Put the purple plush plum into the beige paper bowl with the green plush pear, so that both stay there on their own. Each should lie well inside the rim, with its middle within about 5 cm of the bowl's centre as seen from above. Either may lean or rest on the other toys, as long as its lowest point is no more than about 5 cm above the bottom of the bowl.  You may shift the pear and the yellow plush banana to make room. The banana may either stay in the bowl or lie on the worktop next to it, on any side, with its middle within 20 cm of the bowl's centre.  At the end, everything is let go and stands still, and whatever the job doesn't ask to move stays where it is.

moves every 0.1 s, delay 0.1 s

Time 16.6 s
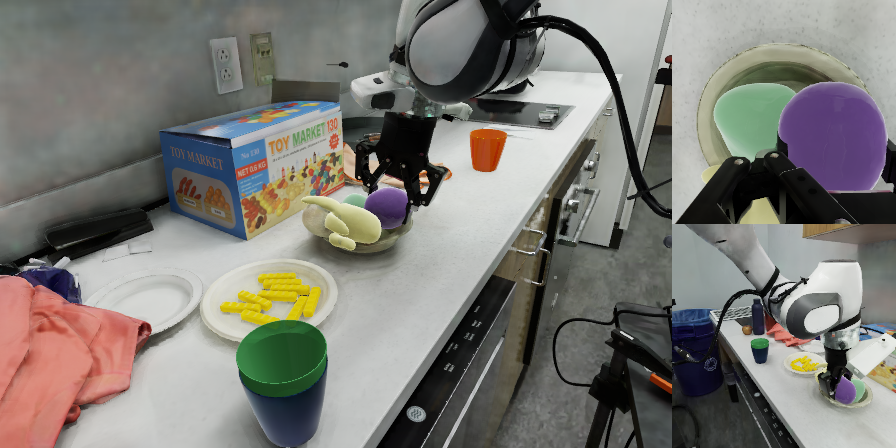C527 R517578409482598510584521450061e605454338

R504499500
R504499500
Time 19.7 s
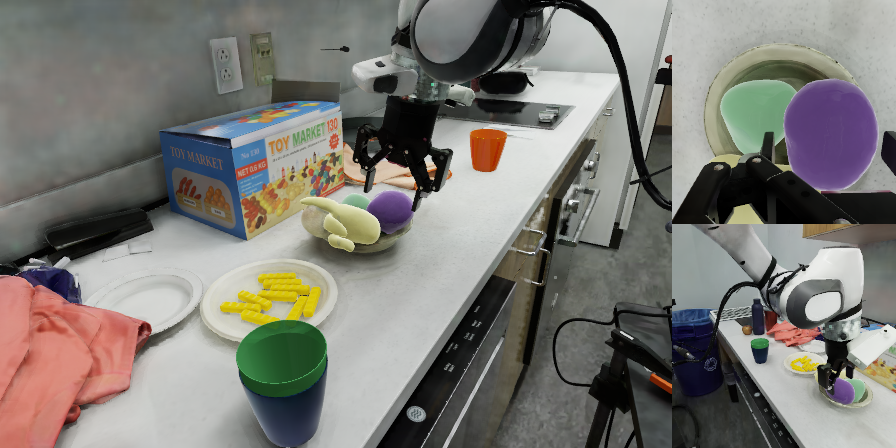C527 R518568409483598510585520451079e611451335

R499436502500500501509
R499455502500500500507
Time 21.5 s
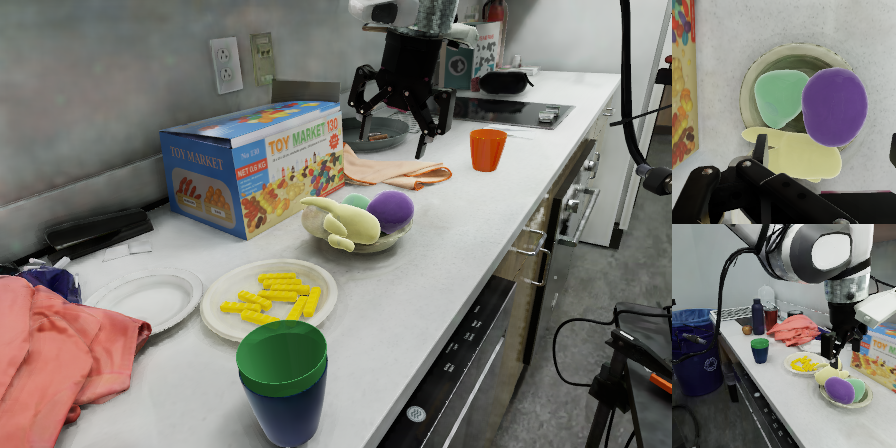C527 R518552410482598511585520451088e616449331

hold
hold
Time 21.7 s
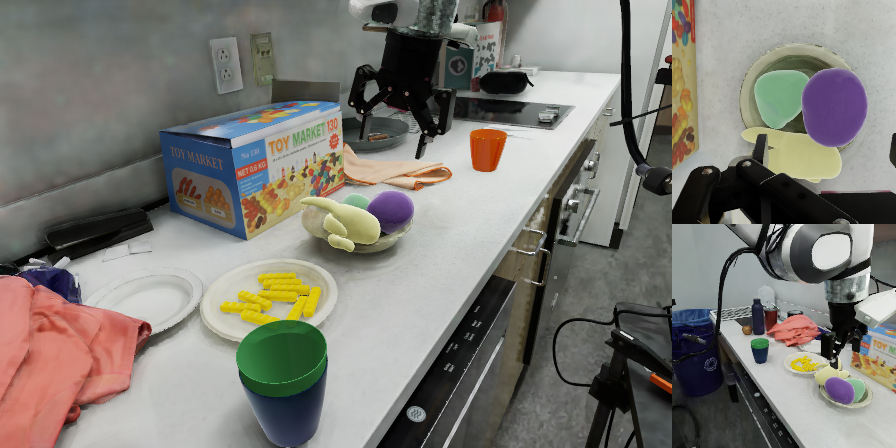C527 R518552410482598511585520451088e616449331

hold
hold
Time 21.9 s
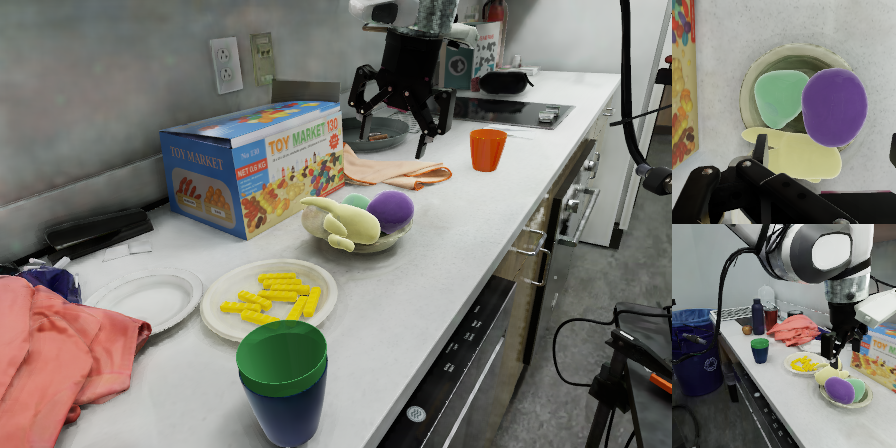C527 R518552410482598511585520451088e616449331

hold
hold
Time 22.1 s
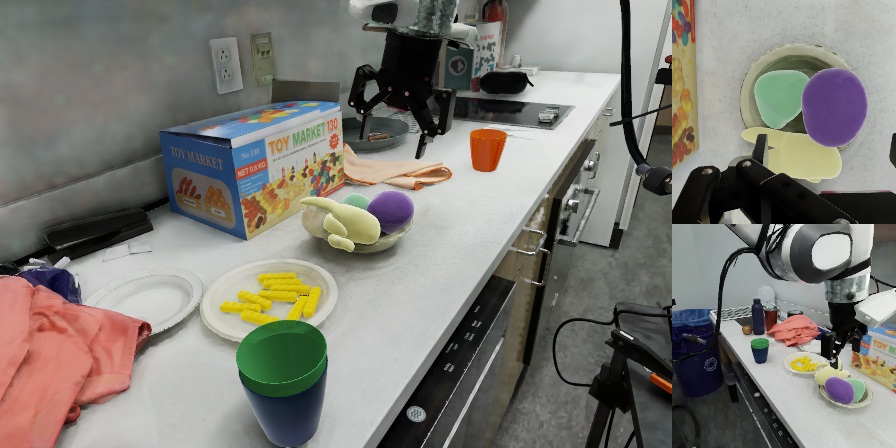C527 R518552410482598511585520451088e616449331

hold
hold
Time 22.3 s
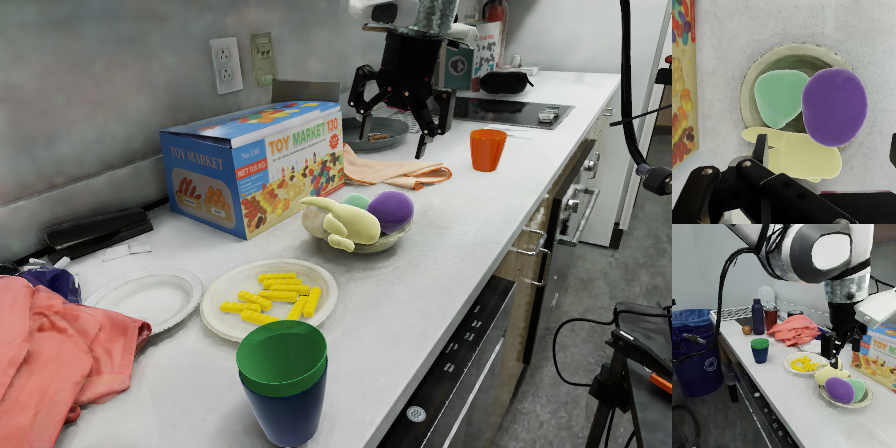C527 R518552410482598511585520451088e616449331

done
